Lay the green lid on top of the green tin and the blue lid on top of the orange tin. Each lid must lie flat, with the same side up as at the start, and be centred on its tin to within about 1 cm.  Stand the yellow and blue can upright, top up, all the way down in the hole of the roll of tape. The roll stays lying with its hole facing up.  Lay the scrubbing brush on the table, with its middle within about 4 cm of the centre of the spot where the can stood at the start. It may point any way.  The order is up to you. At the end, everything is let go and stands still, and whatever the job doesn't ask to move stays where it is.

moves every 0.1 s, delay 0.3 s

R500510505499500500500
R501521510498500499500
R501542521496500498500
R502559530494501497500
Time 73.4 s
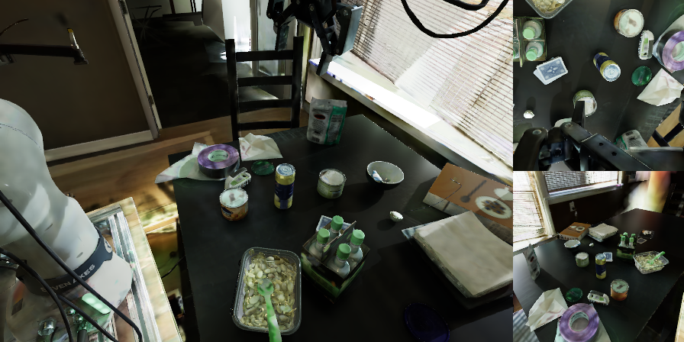C540 R518539367491597520432479570088e413469310

R502573536493501496500
R502581539491502496500
R503583539491502495500
R503583538491502495500
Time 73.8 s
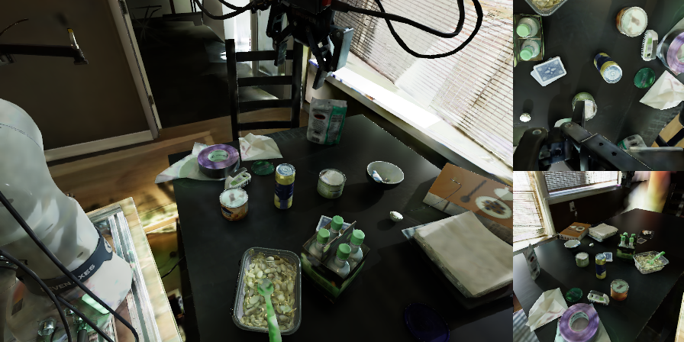C540 R518552374492598517431482571088e417469313

R504582537491502495500
R505580536492501495500
R505575531492501495500
R506570526493501495500
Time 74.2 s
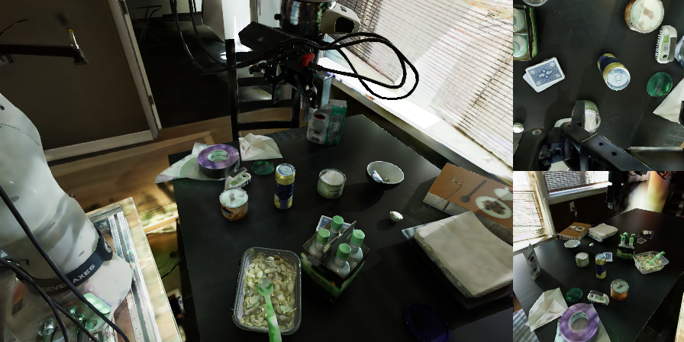C540 R518577386495600508432490572088e426469322

R506562519495502496500
R505556514497502497500
R505550509499501498500
R505546507
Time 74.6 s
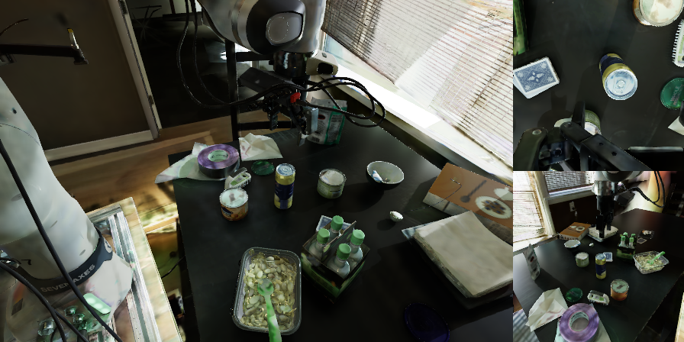C540 R518599395498600501432498573088e436473333

R505537505
R503530504
R503518504
R502508504
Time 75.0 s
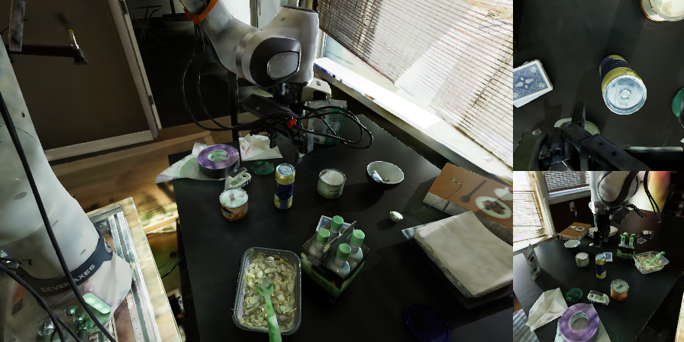C540 R519613396498600500432499573088e444477339

R502501504
R502498504
R502498504
R502498504
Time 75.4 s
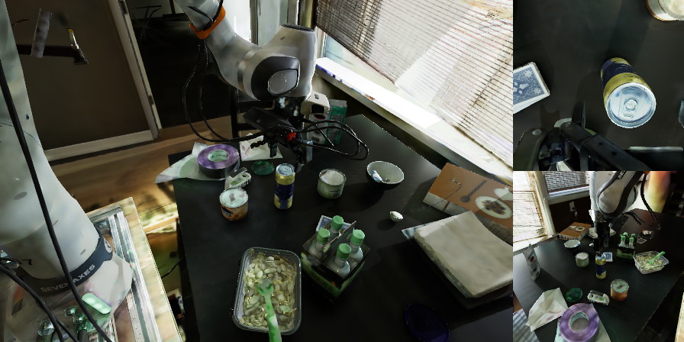C540 R519618396498600499432499573088e447479342

R502498503
R501498502
hold
hold
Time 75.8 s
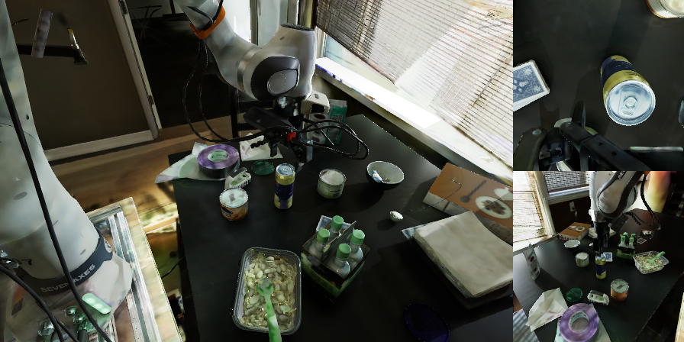C540 R520618397499600500432499573088e447479342

hold
hold
hold
R501502501
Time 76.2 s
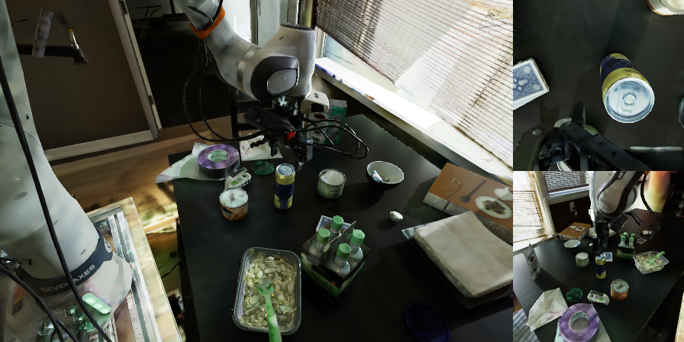C540 R520618398500600500432499574088e447479342

R501504502
R502505503
R502508504
R503510505
R504511505
R504513504
R504514504
R503514503
R503514502
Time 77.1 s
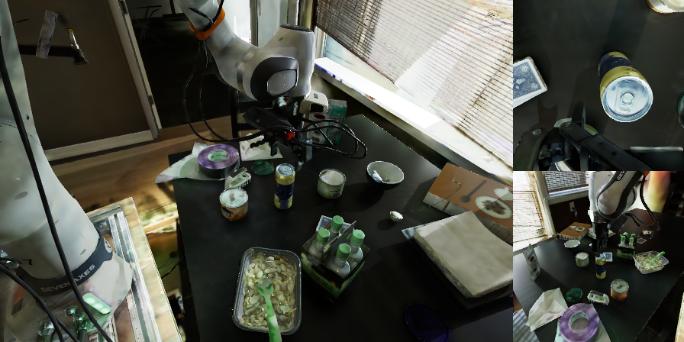C540 R520619399500600500432500574088e447479343

R502514502
R502513502
R502513502
R502514501
